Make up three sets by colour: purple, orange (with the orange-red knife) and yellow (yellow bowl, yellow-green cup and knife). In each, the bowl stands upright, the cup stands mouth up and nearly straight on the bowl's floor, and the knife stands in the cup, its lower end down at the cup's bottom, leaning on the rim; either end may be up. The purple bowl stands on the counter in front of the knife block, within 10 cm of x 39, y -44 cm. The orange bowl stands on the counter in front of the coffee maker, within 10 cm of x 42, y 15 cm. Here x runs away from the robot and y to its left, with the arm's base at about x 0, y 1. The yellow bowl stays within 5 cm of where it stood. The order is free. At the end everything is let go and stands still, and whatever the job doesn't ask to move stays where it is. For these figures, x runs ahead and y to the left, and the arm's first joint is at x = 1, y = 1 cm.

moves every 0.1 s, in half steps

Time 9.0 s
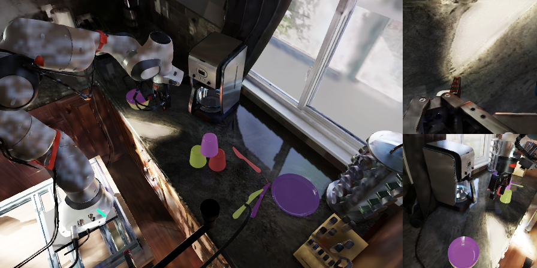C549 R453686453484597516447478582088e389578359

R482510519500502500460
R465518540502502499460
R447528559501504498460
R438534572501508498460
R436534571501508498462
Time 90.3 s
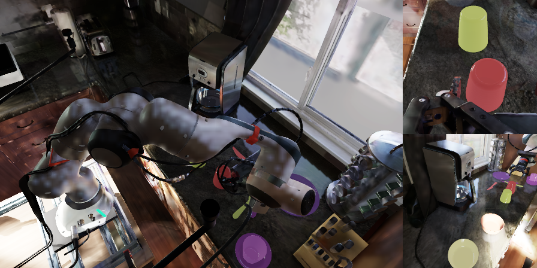C549 R528701374452560564581502559089e455609349

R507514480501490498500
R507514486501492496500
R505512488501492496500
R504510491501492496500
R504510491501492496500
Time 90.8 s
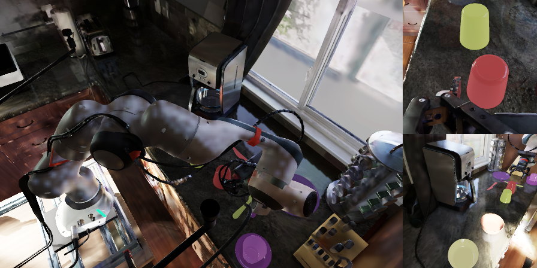C549 R528702373451560563580502560089e456610349

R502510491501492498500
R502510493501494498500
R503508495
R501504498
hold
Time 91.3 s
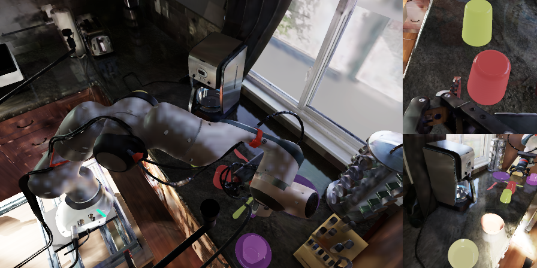C549 R528703372450560562578500563089e457612349

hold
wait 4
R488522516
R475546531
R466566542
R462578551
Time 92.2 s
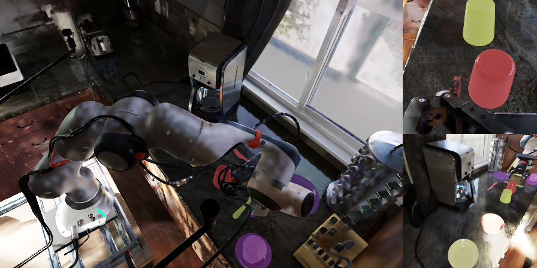C549 R526708375449559562577501563089e457612349

R465570548
R470558543
R478542535
R483532529501506496500
R488524524501506496500
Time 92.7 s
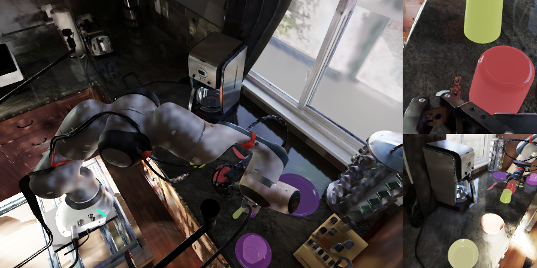C549 R521718380447559561576502564089e458612352

R492518523501506496500
R495510520501506496500
R497506519501506496500
R498502517501506496460
R498502517501506496460
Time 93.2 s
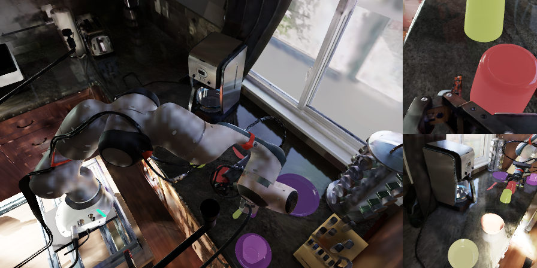C549 R520719381447559561576502564081e457612352

R500500516501506496460
R500500516501506496460
R498498515501506498460
R497498511501504498460
R498500507502502499460
